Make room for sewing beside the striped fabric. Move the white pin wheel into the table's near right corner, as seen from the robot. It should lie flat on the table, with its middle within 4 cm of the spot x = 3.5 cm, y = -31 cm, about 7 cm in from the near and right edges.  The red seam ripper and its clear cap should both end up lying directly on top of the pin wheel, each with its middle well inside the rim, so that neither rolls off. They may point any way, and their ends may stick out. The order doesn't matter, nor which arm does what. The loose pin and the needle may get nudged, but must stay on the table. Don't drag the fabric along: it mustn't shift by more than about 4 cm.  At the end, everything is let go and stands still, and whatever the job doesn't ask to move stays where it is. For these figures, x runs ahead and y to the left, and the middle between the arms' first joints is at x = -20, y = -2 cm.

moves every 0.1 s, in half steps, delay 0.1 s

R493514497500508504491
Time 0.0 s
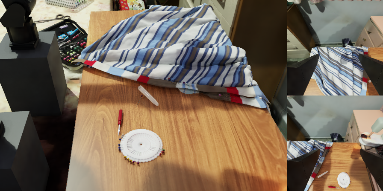C541 R515534348577564508509501400086 L507532429578562503506498400087

R484526491500514509492
R472558483503520512487
R464582478502524514491
R460608478503528517479
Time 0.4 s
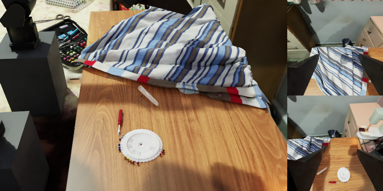C541 R511542345573569501499501400064 L507532429578562503506498400087

R458614477503530517493
R461622479505532519476
R465622480505532519494
R469622482503532519485
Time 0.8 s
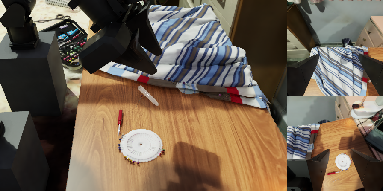C541 R502565341562577488478502402035 L507532429578562503506498400087

R472622483503530519500
R479604488503528517494
R484586491504526515506
R493556497503522512500
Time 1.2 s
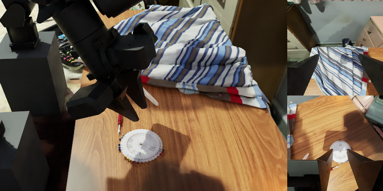C541 R496587338548585478459500409029 L507532429578562503506498400087

R496540498501520512500
R500518500500512504500
R503504499
hold
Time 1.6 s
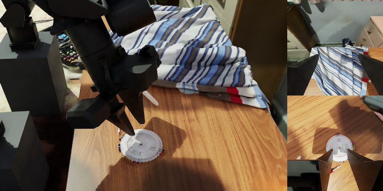C541 R495594337541587474449498414029 L507532429578562503506498400087

hold
hold
R507510494
R511524490
R513528490
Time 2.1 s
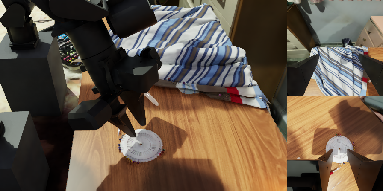C541 R496595337541587473449498414029 L507532429578562503506498400087

R512526492
R507520494
R504514495
R496508489
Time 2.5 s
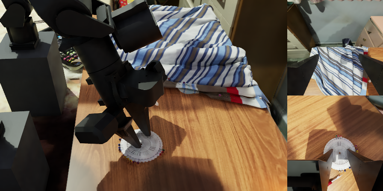C541 R498600335541587473449498414029 L507532429578563503506498400087

R492504483
R482504472
R477504464
R474504460
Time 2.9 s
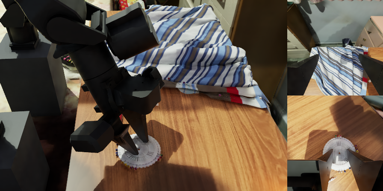C541 R496600330542587474449499414029 L507532429578563503506498400087

R473502462
R473504462
R476502461
R475502463
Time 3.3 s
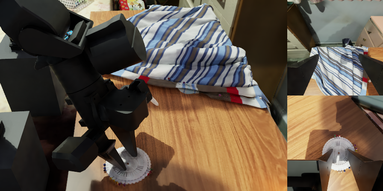C541 R492600323542587474449499414029 L507532429578563503506498400087

R473504462
R473504462
R473502462
R478498471
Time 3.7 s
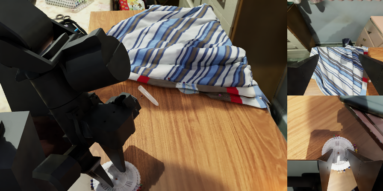C541 R487600316542587474449499414029 L507532429578563503506498400087

R486494478
R493496490
R499498497
hold
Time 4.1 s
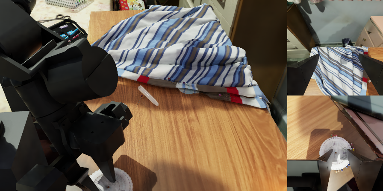C541 R484600312541588474448498414029 L507532429578563503506498400087

hold
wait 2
R500486500
R500472500
R504462545512522507500
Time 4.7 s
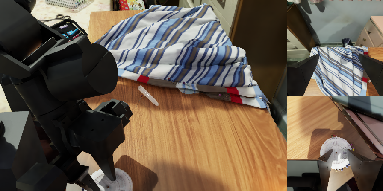C541 R484598312541588474449498414029 L507532429578563503506498400087

R506460590523546512500
R508474626531572518500
R510490642537584521500
R508502635540588524500
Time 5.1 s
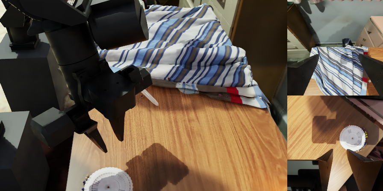C541 R486592330524594477422504437029 L507532429578563503506498400087

R508508620540588522500
R506512581535576520500
R503514552529564517500
R502508521516534509500
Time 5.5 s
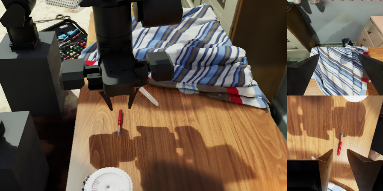C541 R487595352499600496400499495029 L507532429578563503506498400087

R500502509505512502500
hold
hold
hold
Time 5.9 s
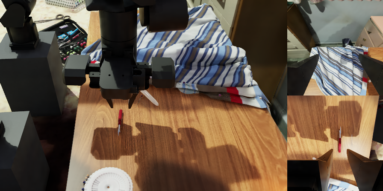C541 R487595353498600499400498501029 L507532429578563503506498400087

R500514500
R499526502
R497532501
R497530501
R500522500
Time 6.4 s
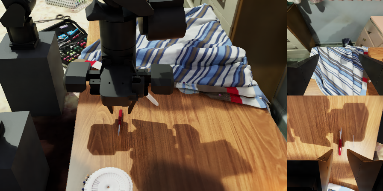C541 R487599353498600499400498501029 L507532429578563503506498400087

R500516500
R500508500500498500472
R500504500500498500472
R500502500500500500487
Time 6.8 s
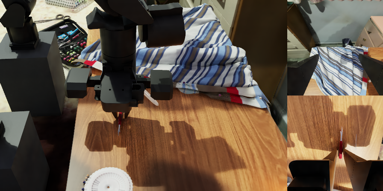C541 R487602353498600499400498500009 L507532429578563503506498400087

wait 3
R498490499
R498478499
R498460460500486500497
R491454417500472500497
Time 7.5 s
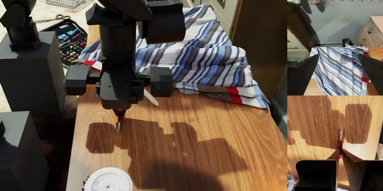C541 R487599352498600499400498499004 L507532429578563503506498400087

R484466377500458500497
R483480359501452498497
R484496368501448498497
R485504384501448498497
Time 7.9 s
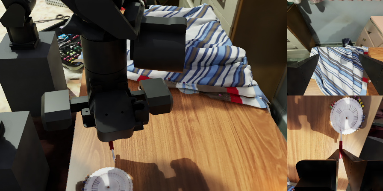C541 R484594328497600500404498471004 L507532429578563503506498400087

R491514426500456500497
R496518455500464500497
R501512483500480500497
R500504491500494500497
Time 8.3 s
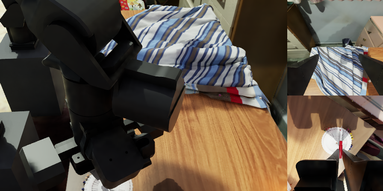C541 R481597314497600500418498443004 L507532429578563503506498400087

hold
hold
hold
R498508505
R492516508
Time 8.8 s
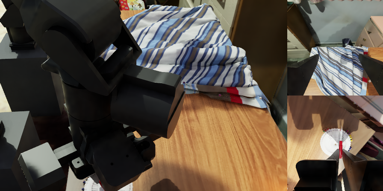C541 R481597314497600500418498443004 L507532429578563503506498400087

R493518506
R500516500
R503510499
R502506501
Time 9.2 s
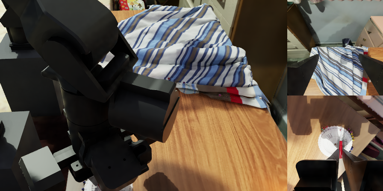C541 R481600315497600500418498443004 L507532429578563503506498400087

R502502501500500500514
R500502500500500500512
R500502500500500500511
hold
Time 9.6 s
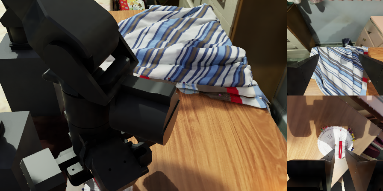C541 R481601315497600500418498443017 L507532429578563503506498400087

hold
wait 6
R500484500
R500470500
R514462532
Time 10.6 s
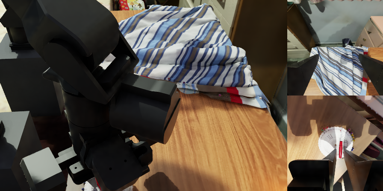C541 R481599315497600500418498443015 L507532429578562503506498400087

R526462564
R543470596499500497507
R548480609501500498507
R551490617500500500507
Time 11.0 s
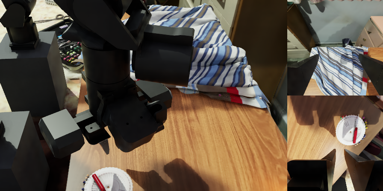C541 R487593329498600500418498443020 L507532429578562503506498400087

R550496614
R548500613500500500506
R547502611500502500505
R541504595
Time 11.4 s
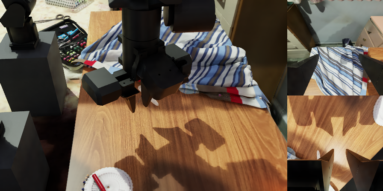C541 R497593352497600499418497443026 L507532429578562503506498400087

R533506578
R521510551
R512510532
R506506511
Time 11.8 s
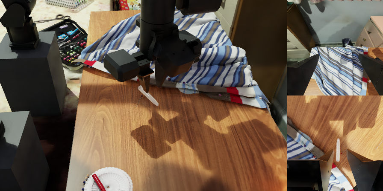C541 R503594366497600499418497443027 L507532429578562503506498400087

R503500503
hold
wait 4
R496514498
R493528497500498500500
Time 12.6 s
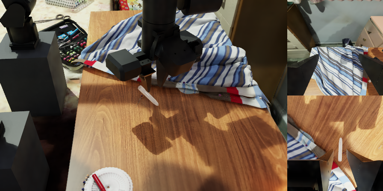C541 R503595367497600499417497444027 L507532429578562503506498400087

R494532499
R498530499
R500522500
R498516499
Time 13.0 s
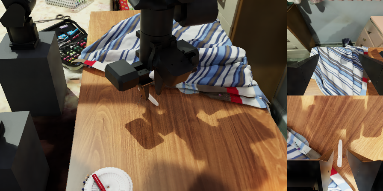C541 R502601366497600499418497443027 L507532429578562503506498400087

R498508499500500500473
R500504500500500500473
R498504499500500500486
R500502500
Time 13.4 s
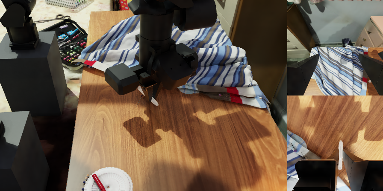C541 R502602366498600499418497443005 L507532429578562503506498400087

hold
hold
hold
R500488500
R498476499
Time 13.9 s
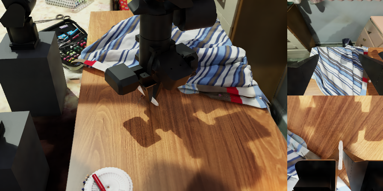C541 R502602366498600499418498443005 L507532429578562503506498400087

R490464458
R482456418
R471468378
R467480363
